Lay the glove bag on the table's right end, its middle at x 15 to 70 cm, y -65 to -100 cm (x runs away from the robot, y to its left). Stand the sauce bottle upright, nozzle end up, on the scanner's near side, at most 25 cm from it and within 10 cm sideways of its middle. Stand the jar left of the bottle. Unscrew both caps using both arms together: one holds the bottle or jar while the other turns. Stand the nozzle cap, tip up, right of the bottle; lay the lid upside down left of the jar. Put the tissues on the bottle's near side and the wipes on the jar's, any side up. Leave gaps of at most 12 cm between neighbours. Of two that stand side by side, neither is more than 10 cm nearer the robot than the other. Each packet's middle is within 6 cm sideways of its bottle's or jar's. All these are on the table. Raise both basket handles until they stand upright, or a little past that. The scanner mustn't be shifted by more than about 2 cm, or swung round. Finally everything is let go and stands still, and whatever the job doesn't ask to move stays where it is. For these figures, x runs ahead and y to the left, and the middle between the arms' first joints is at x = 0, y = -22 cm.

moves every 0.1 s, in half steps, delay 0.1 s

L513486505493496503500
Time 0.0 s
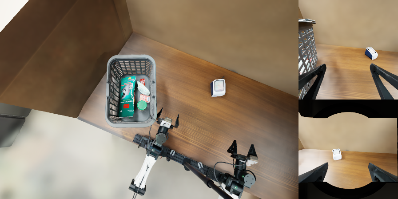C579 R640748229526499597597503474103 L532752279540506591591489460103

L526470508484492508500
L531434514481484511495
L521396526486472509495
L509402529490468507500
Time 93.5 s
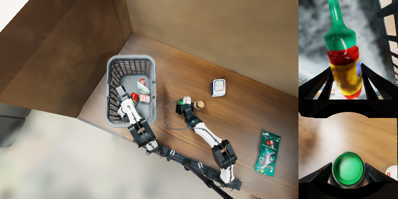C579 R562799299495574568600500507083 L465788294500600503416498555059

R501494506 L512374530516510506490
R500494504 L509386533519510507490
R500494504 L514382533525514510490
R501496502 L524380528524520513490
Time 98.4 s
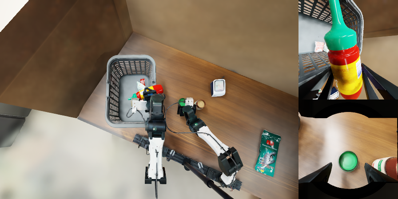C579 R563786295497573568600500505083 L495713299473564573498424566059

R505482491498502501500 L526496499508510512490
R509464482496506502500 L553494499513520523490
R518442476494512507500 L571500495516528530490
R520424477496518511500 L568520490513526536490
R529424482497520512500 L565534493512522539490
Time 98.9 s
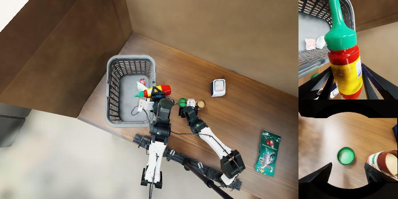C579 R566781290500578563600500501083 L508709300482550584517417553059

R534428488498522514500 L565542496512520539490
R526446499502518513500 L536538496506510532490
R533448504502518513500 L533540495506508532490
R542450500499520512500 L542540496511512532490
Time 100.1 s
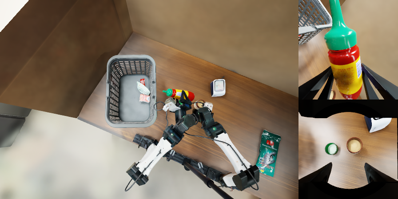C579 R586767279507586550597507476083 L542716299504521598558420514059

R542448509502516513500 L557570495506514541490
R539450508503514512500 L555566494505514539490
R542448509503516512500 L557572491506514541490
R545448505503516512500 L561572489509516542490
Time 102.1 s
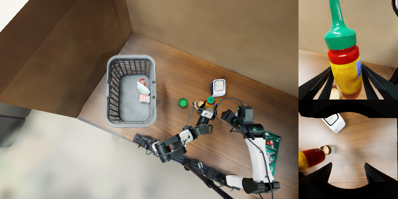C579 R623748267507595529579512440083 L596744290548496588585478452059

R548462504503514507500 L575550476518528529490
R548466499499514507500 L579540476523530525490
R546468503501512506500 L574538478522528523490
R547472506499512507500 L574548474521528526490
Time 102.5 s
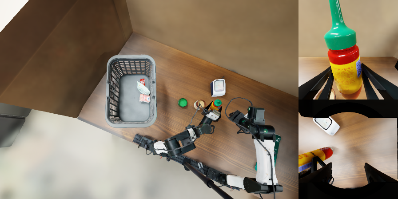C579 R631742264507596528573514433083 L607750288559495581580493441059

R550480503495512509500 L576550473522528527490
R547486506497512508500 L571544473520528524490
R525494521496510506500 L573546472523528525490
R504500531494508507500 L576544473525528524490
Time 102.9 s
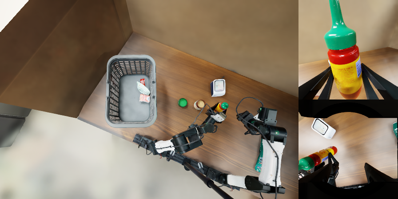C579 R638739262506597525567515427083 L618757286568495573573508432059

R496504537496506506500 L568542475521526521490
R489506543497510508500 L550552474517522516490
R482504546495510509500 L536562478512518512490
R466510554497508508500 L521556483509512509490
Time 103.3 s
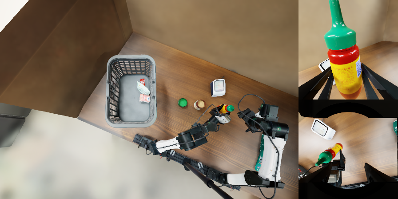C579 R637738266504597522564514424083 L627764284575494565565520427059

R454520557499504507500 L511546486504508509490
R453528551496504506500 L506526488502506504490
R458532546495504504500 L505516491503506501490
R470536539495504504500 L505518491
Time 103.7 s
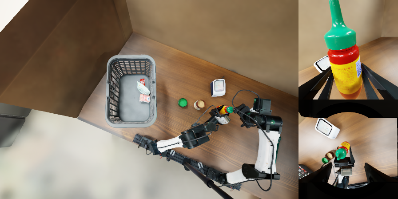C579 R630740272502598521563515424083 L628768283577495564563523426059

R478540533493504503500 L502524490
R485542529492502502500 L500526491
R488546530492502502500 L501524493
R490548527492500502500 L501520493
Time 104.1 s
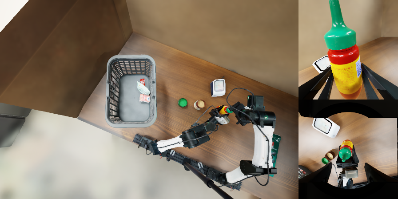C579 R627745274501599516562512422083 L628770283577495563563523426059

R494550525492500502500 L501516493
R497540521 L501512493
R495544518492500502500 L501510493
R497548517492500502500 L501510493
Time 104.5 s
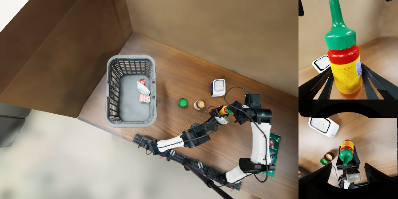C579 R627748276500599515562511422083 L628771283577495563562523425059

R496550515489500501500 L501512493
R495548513489500501500 L500508496
R497546512489500501500 L498506496
R496546511489500501500
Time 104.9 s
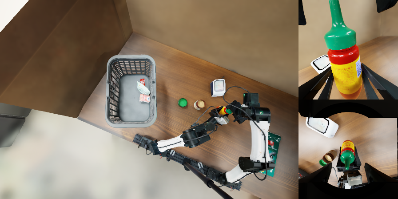C579 R627751277500599513562510422083 L628772283578496562561524425059

R496546511489500501500
R496548511489500501500 L497504499
R496544511491500500500 L497504499
R495540509492500502500 L497504499
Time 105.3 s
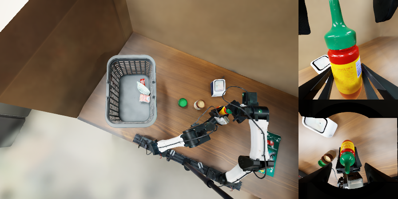C579 R627753277500599511561508422083 L628772283578495562561524424059

R496536511494500501500 L497504499
R496534511494500501500 L497504499
R495532509494500501500 L497504499
R495532509494500501500 L497504499
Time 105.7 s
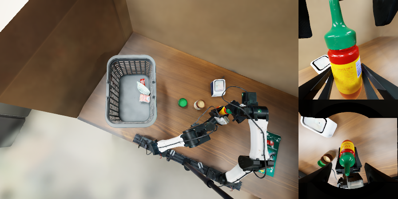C579 R627754277500599510561508421083 L629772283578495562561524424059

R495528509494500501500 L497504499
R497518504 L497504499
R499506503 L497504499
R499496503
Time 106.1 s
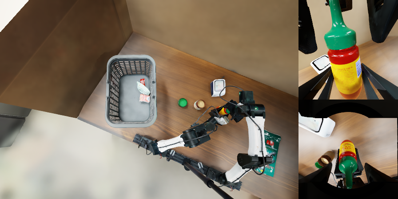C579 R627758278500600507561506421083 L628772282578496562561524424059

R499496503
R501496502
R501496502
R501496502
R501496502
R501496502
R501496502
R499496503
R499496503
R501496502
R501496502
R501496502
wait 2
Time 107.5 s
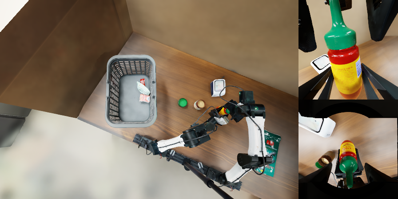C579 R626758278500600508561506421083 L628772282578496562561524424059

hold
hold
R505502502501514502479
R511504504499526503479
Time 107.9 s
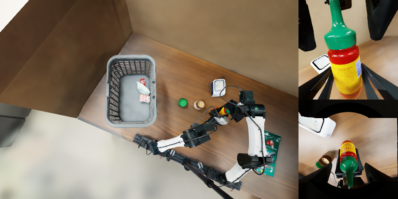C579 R626758278500600508561506421073 L628772282578496562561524424059

R511504504501564506486
R508504503500596509495
R506506499499610512495
R508506498499612512500
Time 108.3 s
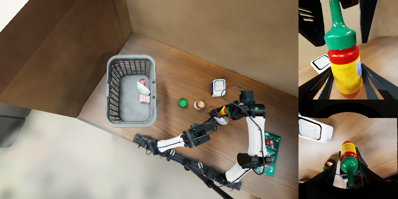C579 R626757279499600509530509405057 L628772282578496562561524424059

R508506498498582510500
R508506498498552505500
R508506498499528503500
R509506500498514501500
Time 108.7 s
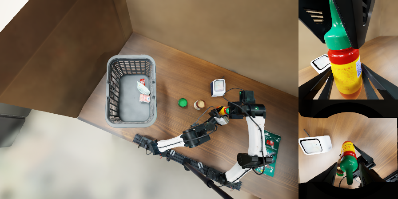C579 R626757279499600509499509400056 L628772282578496562561524424059

R508506498498508501460
R509506500497506499460
R509506500499504498460
R509506500499504498460
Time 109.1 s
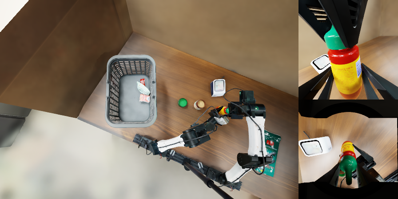C579 R626757278499600508497508400041 L628773282578496562561524424059

R509506500499504498460
R509504500498480496490
R508504498499454494490
R507504501499418489490 L502500499
R506504499499386485490 L502500499
